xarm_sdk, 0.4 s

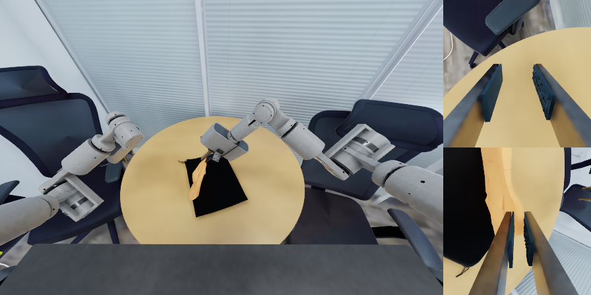R 464 71 191, 14 60 -79, 7 78 62, 9. L 531 468 131, 27 41 -87, 92 -38 11, 33. Base. Camera 60 0 653, 72 0 -70, 0 -100 0
right.set_servo_cartesian([463.6, 71.1, 191.4, 141.9, 3.9, 171.7])
right.set_gripper_position(78)
left.set_servo_cartesian([530.5, 467.6, 130.6, 173.1, -29.1, 70.6])
left.set_gripper_position(296)
base.move(0.0, 0.0, 0.0)

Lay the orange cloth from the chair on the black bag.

right.set_servo_cartesian([459.1, 15.4, 160.2, 146.9, 4.3, 172.3])
right.set_gripper_position(1)
left.set_servo_cartesian([530.4, 467.8, 130.6, 173.1, -29.1, 70.7])
left.set_gripper_position(284)
